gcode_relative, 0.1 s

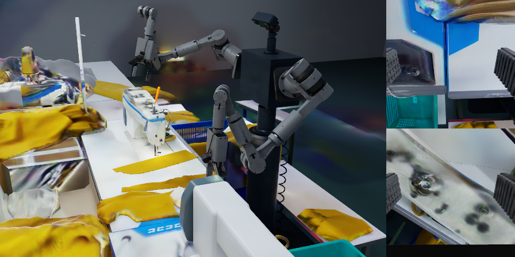R 478 -350 349, 25 4 -97, 61 -78 13, 81. L 400 411 127, 5 -2 -100, -2 -100 2, 81. Camera 946 1672 838, -33 -88 -34, -94 35 0

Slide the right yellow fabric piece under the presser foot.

T1 G91 G1 X-1.2 Y23.2 Z10.3 A1.3 B2.2 C-1.0 S80.6
T2 G91 G1 X10.2 Y-17.9 Z10.5 A-0.5 B-1.5 C-1.3 S80.6
